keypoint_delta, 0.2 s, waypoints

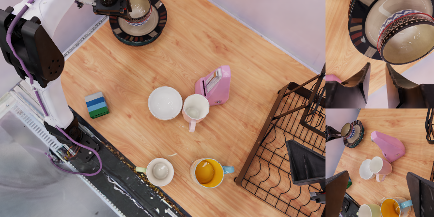R 268 405 23, 0 30 95, 80 58 -18, 86. L -121 606 484, 3 98 19, 7 -19 98, 23. Camera 763, 0 97 25, 100 0 0

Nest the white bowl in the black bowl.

R500500500500500500500500500 L510483454518485532504501519
